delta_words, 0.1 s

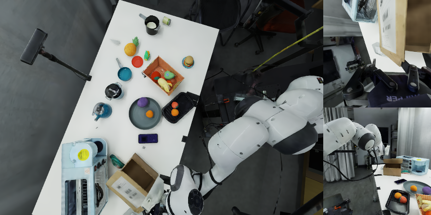R -57 643 -464, -51 67 -54, 48 74 47, 72. Camera 886, 0 99 10, 100 0 0

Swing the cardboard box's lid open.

R left 7 up 46 near 18 tipnear 4 ccw 8 tipleft 5 close 14
